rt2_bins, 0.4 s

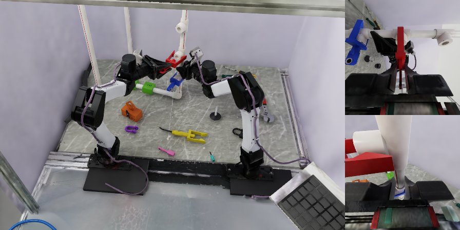R 447 31 214, 68 73 5, 73 -68 -2, 25. L 340 79 300, 66 -75 -4, -1 -5 100, 20. Camera -740 -45 1165, 67 7 -74, 9 -100 -1

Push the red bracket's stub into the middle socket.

0 128 128 128 128 128 128 255 132 126 127 128 128 128 255
